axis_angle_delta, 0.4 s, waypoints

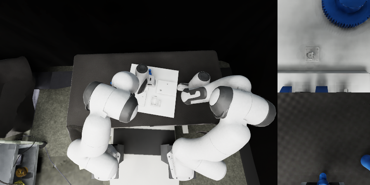R 442 -346 35, 1 0 -100, -17 -99 0, 11. L 496 9 33, 1 -1 -100, -17 -98 1, 25. Camera 48 29 1173, 32 0 -95, 0 -100 0

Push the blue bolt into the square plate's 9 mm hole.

right position: -0.3 2.0 5.7; rotation: -0.19 0.23 -0.95 5.7; gripper: 0.0
left position: -0.3 2.6 3.8; rotation: 0.15 0.99 -0.01 0.7; gripper: 2.5
